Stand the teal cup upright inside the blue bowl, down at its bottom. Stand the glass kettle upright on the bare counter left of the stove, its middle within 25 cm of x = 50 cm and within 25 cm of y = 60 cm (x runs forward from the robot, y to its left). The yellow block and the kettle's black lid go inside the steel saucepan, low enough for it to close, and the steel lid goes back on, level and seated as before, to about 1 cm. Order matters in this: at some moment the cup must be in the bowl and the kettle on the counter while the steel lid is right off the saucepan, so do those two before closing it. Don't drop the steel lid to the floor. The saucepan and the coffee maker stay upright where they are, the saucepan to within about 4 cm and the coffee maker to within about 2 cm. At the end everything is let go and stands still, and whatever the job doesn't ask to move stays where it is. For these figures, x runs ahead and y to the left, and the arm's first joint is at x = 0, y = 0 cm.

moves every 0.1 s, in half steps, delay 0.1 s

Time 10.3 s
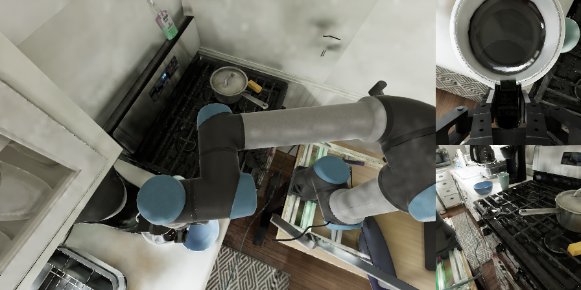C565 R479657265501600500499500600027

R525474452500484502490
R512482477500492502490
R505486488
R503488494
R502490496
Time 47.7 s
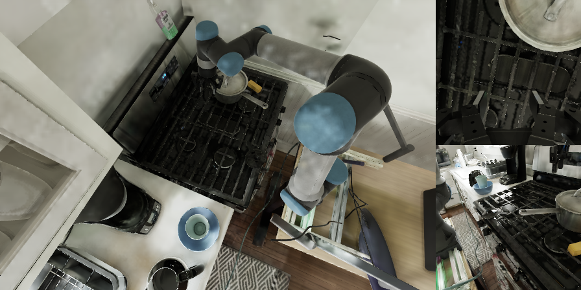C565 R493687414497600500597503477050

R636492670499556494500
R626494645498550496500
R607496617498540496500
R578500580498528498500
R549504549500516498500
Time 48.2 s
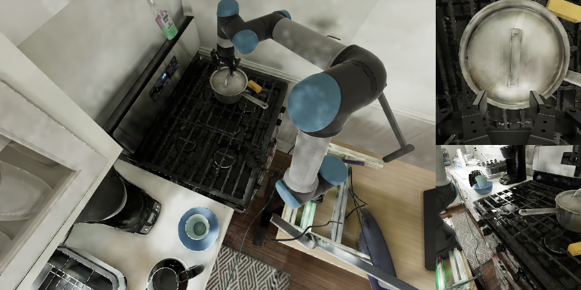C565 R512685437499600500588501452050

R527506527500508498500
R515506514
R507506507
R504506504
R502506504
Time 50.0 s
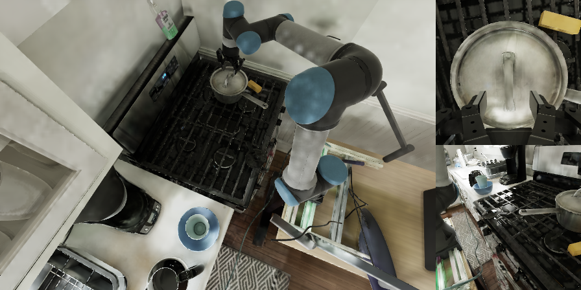C565 R515693441500600501586500449050

R502540498
R500536498
R500528496
R500524496
R500518496
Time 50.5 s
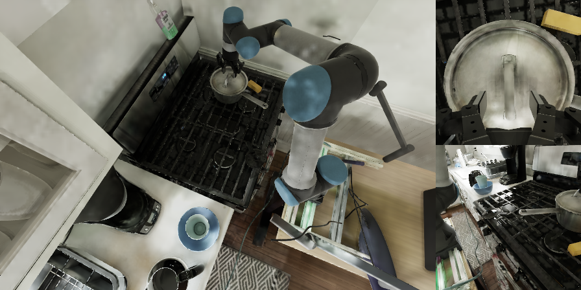C565 R515698442500600500586500449050

R500514496
R500510496500498500460
R500508496500498500460
R500506496500498500460
R500502496
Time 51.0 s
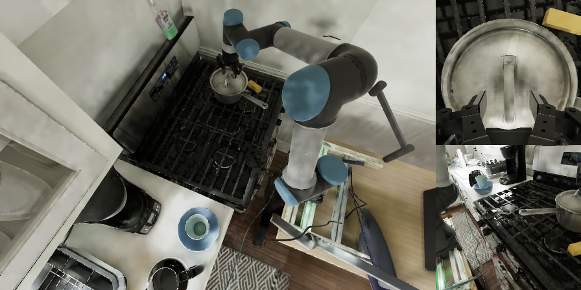C565 R515699441500600500587500450039

R500500498498500500461
R500498498500500500476
R500498500500500500489
R500498500500500500489
R500498500500500500489
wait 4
R500492500
R500488500
R500476500
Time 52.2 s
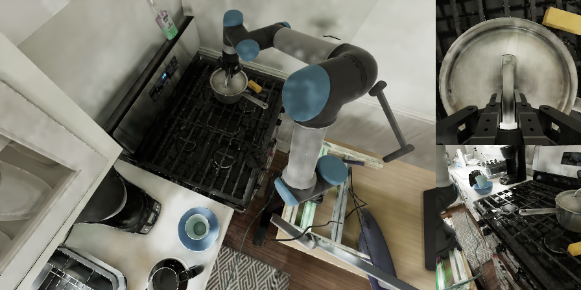C565 R515700441500600500587500450011

R498464500
R498454502
R498446502
R498442504
R498446504
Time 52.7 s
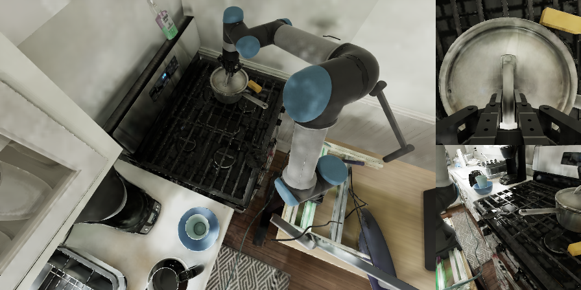C565 R516696441501600499587499450011

R498458504
R498468504
R498476504
R498482504
R498484504
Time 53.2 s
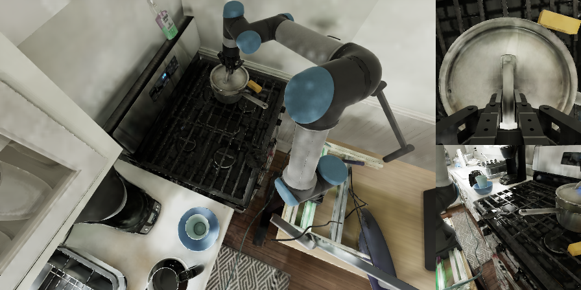C565 R516692441501600499587499450011

R498488504
R498492502
R498496502
hold
hold
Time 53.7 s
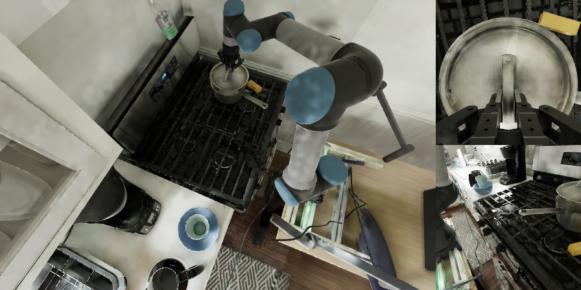C565 R515690441500600500587500450011

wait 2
R497502492500502500490
R487502473498508500490
R472502443498516500490
R455502407498526500490
R441502371498536500490
R431504342500544500490
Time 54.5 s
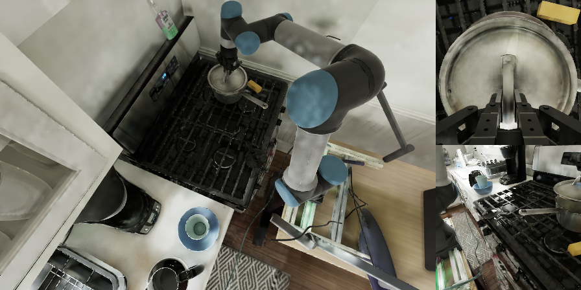C565 R511689434500600500583500444011

R430506320500550500490
R433508306500552500490
R444510301500554500490
R453510308498552500490
R465512324498548500490
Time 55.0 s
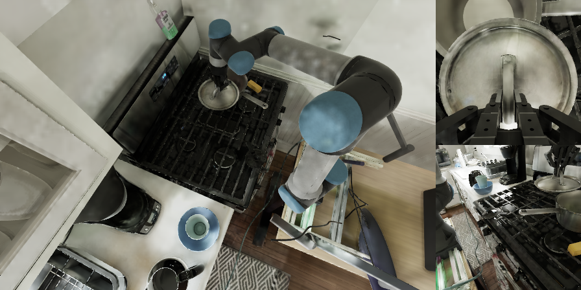C565 R500690407500600501565501424011

R477512351498540500490
R485510386498530500490
R493508425500520500490
R498508456500510498490
R500506476
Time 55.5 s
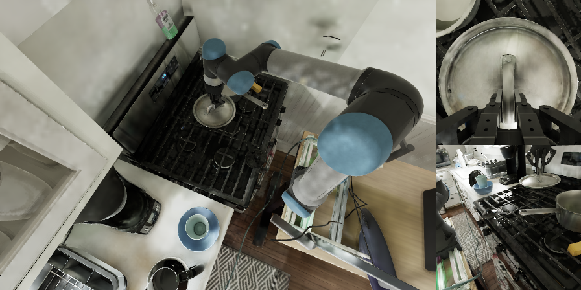C565 R497690389499600500551501414011

R503506488
R503506492
R504506496
R504504496
R502504498
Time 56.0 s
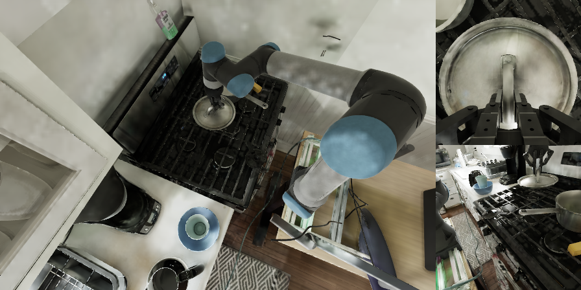C565 R497691387500600501550500414011

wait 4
R500512500
R500524500
R500536500
R500544502
R500548502
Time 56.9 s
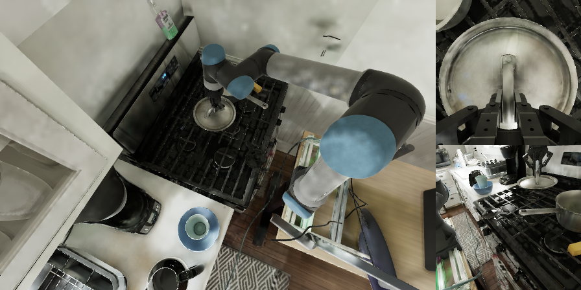C565 R497694387500600500550500414011

R500550502
R500546502
R500546502
R500548502
R500550502
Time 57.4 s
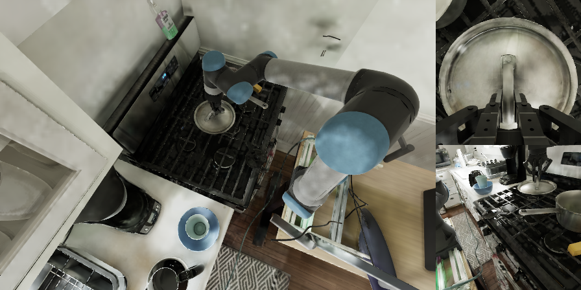C565 R497700387500600501550500414011

R500552502
R500552502
R500552502
R500546502
R500546502
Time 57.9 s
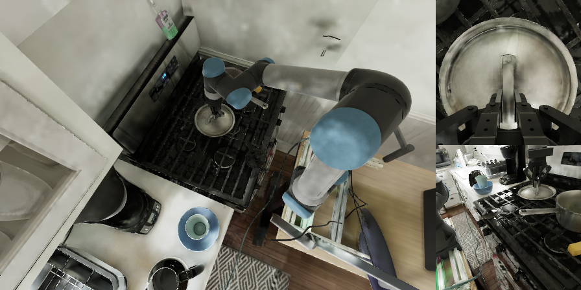C565 R497707387500600501550500414011

R500548502
R502550502
R502552502
R502552502
R502552502
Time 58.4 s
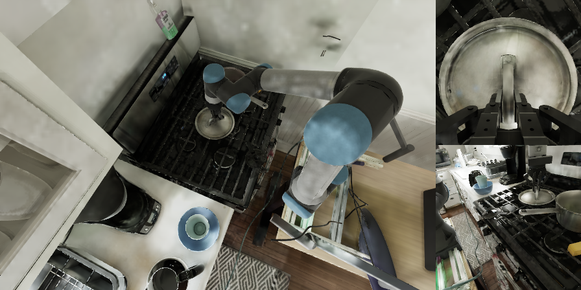C565 R497714387500600501550500414011

R500546502
R500540502
R500536502
R500530502
R500524502
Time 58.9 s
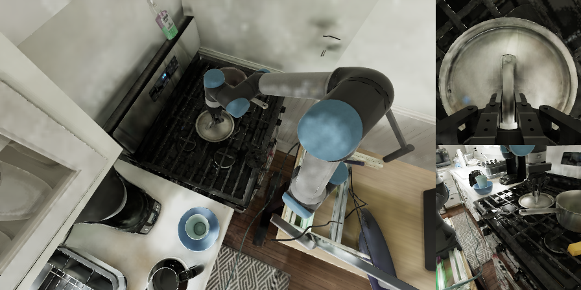C565 R497720387500600501550500414011

R502518502
R502512502
R502508502498502500539
R500506502498502500539
R500506502498502500539
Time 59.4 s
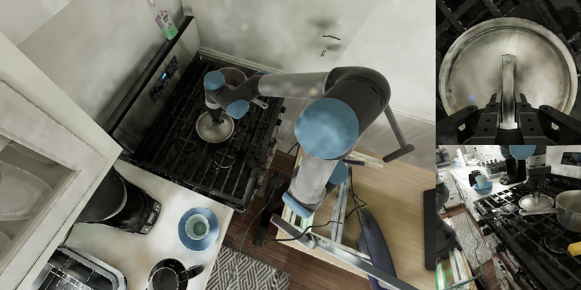C565 R498722387500600500550500414011

R500504502500500500539
R500502502500500502531
R500500502500500502516
hold
hold
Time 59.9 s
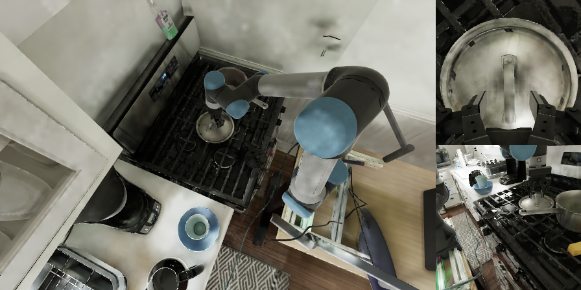C565 R497722387500600500550500413050

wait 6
R498486500
R498474500
R498462500
R498454502
R498450502
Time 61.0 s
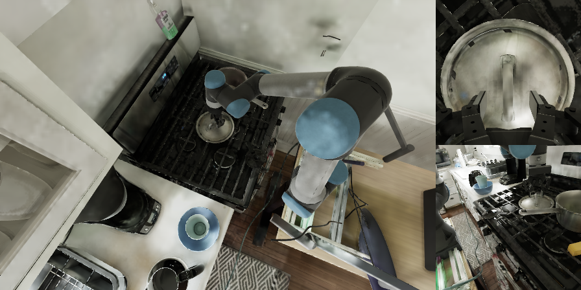C565 R498720387500600499550500413050

R498448502
R498446502
R498448502
R498458502
R496470502
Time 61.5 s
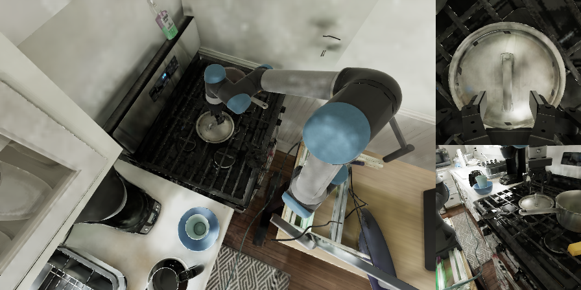C565 R498713387500600499550499413050

R496482504
R496488504
R496492504
R498494502
R498494502
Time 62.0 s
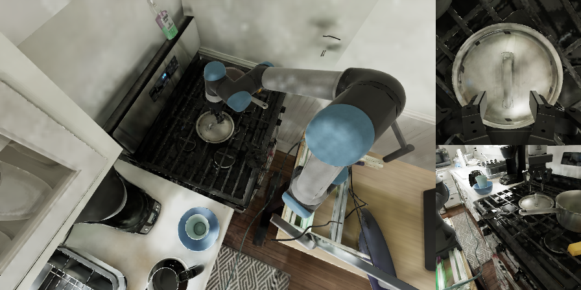C565 R498711387500600499550500413050

R498496502
hold
hold
hold
hold
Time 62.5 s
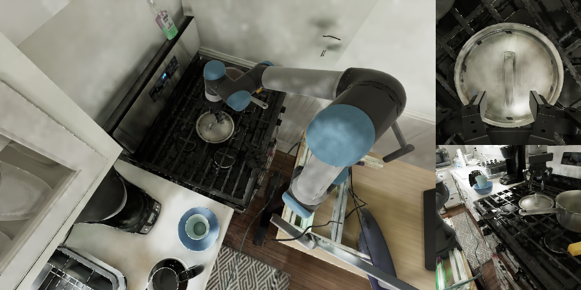C565 R497710387500600500550500413050

hold
R502502498
R509502495500508500500
R517500490502516500500
R528500485502528500500
R538498480504540500500
R549498473504552502500
R560500468504562504500
R568500461506570505500
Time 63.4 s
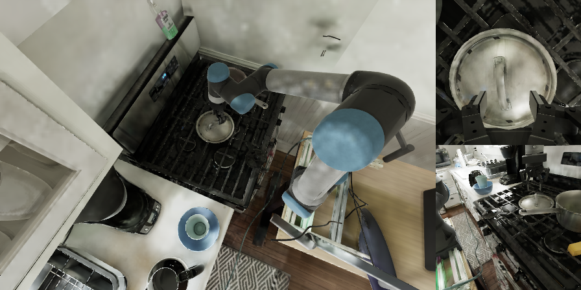C565 R502710384499600502533502406050

R575504455505578507500
R579506450505586507500
R584508446505590507500
R586512442505594509500
R588516441505598509500
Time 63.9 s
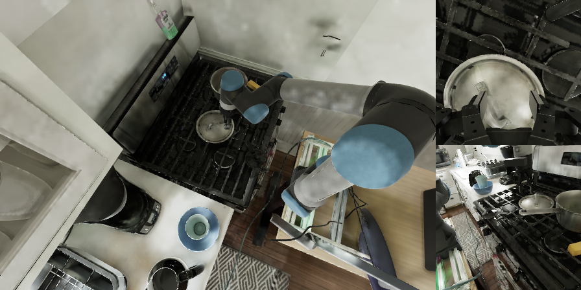C565 R513710377497600505491505401050

R589520439503598510500
R587522438503598510500
R585526438503596512500
R580528440503594512500
R576530441503590512500
